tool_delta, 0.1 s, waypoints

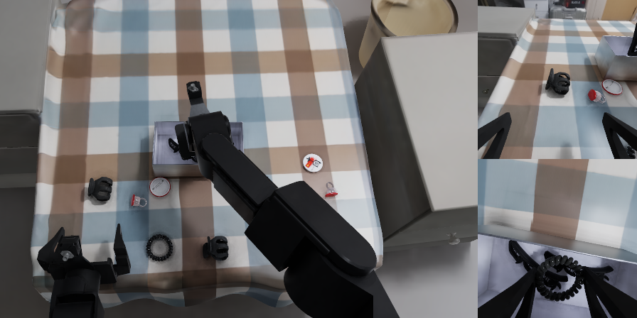R -14 872 411, -7 95 31, 97 -1 25, 51. L -212 850 210, -6 35 93, 100 -3 8, 99. Camera 916, 7 92 39, 100 -7 0

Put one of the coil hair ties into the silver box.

R497492502501499501507
